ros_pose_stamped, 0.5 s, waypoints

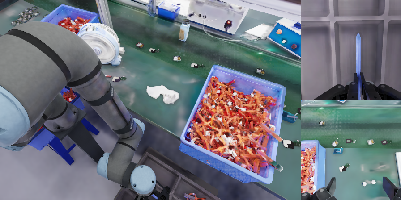R 373 -535 409, 46 0 -89, 2 -100 1, 88. L -28 -21 -145, 0 0 -100, -100 0 0, 8. Camera -88 -82 698, 48 30 -82, 54 -84 0
right_pose: {position: {x: 0.3726, y: -0.5349, z: 0.4089}, orientation: {x: 0.971, y: 0.009, z: 0.238, w: 0.001}}
right_gripper: {position: 0.0876}
left_pose: {position: {x: -0.0278, y: -0.0206, z: -0.1453}, orientation: {x: -0.708, y: 0.707, z: 0.000, w: 0.002}}
left_gripper: {position: 0.0081}

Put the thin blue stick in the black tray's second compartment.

left_pose: {position: {x: -0.0287, y: -0.0208, z: -0.1530}, orientation: {x: -0.708, y: 0.706, z: 0.000, w: 0.002}}
left_gripper: {position: 0.0000}
